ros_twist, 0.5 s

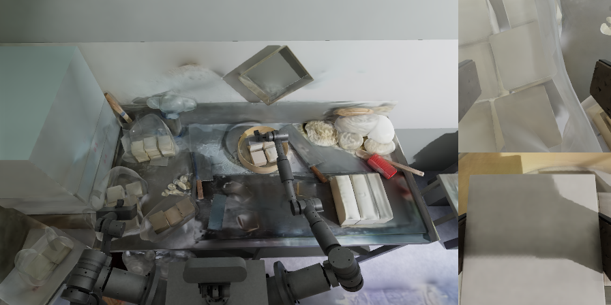R 788 -211 90, 50 13 -85, 23 -97 -1, 75. L 365 454 148, 54 2 -84, 2 -100 -1, 78. Camera -99 -24 1400, 52 -2 -85, -2 -100 1

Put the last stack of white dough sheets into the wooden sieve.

right_twist: {linear: {x: 0.000, y: -0.001, z: -0.015}, angular: {x: 0.00, y: 0.00, z: 0.00}}
right_gripper: {position: 0.072}
left_twist: {linear: {x: 0.000, y: 0.000, z: 0.000}, angular: {x: 0.00, y: 0.00, z: 0.00}}
left_gripper: {position: 0.078}
